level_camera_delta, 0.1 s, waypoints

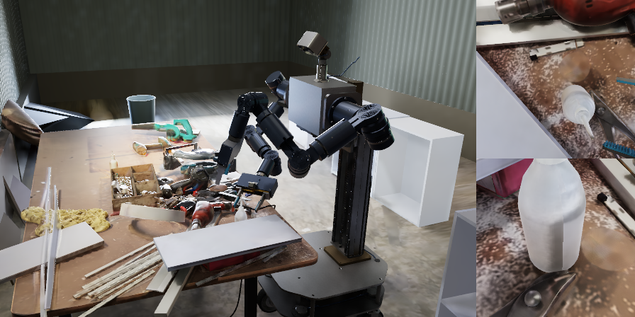R 32 795 1608, -40 42 -81, -90 0 44, 91. L -60 634 1542, -29 95 9, 28 0 96, 92. Camera 881, 0 34 94, 100 0 0

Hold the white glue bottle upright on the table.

R498502495500500500477 L508507502499506498466
